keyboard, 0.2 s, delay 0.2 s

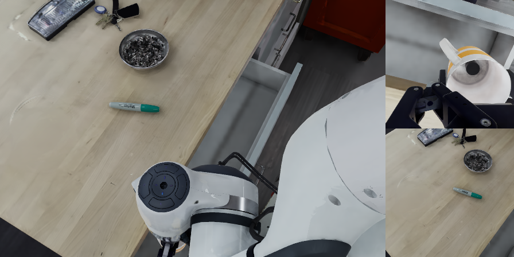R -39 783 142, 1 100 0, -22 0 -98, 73. Camera 819, 0 89 46, 100 0 0

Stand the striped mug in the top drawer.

> d1 f19 w1 x40
